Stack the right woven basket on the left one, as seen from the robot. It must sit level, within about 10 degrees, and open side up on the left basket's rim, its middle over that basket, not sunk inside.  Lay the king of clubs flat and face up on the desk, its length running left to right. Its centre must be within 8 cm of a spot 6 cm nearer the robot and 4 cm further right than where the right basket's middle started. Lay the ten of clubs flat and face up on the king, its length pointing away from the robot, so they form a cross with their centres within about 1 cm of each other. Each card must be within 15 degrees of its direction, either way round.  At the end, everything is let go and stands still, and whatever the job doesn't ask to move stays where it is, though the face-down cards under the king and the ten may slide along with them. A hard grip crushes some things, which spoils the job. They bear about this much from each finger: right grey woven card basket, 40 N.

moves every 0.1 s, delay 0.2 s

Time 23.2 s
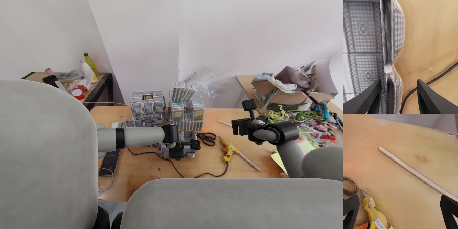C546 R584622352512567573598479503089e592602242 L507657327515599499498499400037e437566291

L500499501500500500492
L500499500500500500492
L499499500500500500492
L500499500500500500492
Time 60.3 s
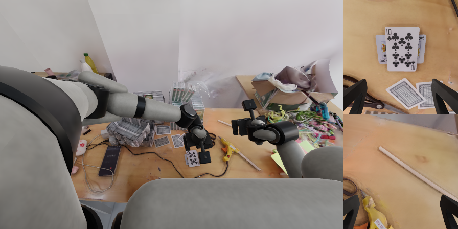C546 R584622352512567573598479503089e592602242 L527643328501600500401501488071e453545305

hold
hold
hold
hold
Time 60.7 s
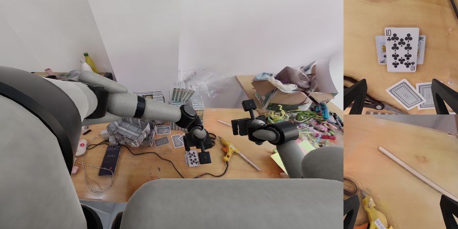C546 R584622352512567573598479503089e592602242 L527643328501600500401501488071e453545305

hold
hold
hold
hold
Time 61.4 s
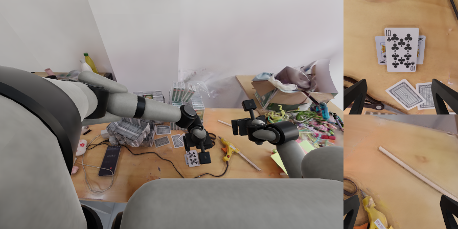C546 R584622352512567573598479503089e592602242 L527643328501600499401501488071e453545305

done
